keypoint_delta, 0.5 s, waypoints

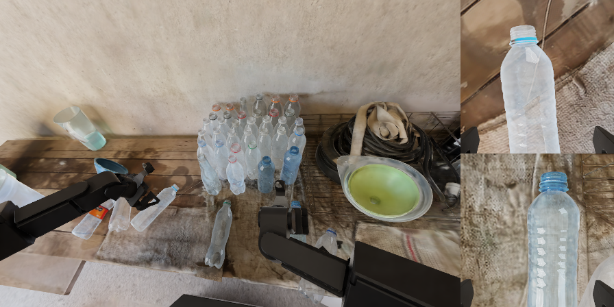R 100 593 195, 29 91 29, 95 -25 -19, 84. L -373 587 307, 25 94 25, 72 -1 -69, 81. Camera 704, -10 78 62, 99 13 0

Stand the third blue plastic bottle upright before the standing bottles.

R503510513516506472499501474 L498500500503500497497500503
